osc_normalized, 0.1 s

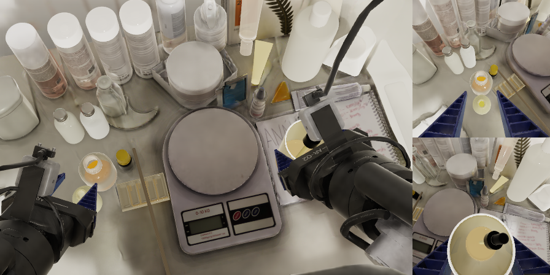R 359 -182 134, 67 24 -70, 34 -94 0, 66. L 362 149 113, 67 -36 -64, -47 -88 1, 50. Camera 142 -5 885, 31 -6 -95, -18 -98 0

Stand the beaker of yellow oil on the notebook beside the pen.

[-0.001, -0.022, -0.066, -0.002, -0.001, -0.006, 0.04, 0.000, 0.000, 0.000, 0.000, 0.000, 0.000, 0.03]
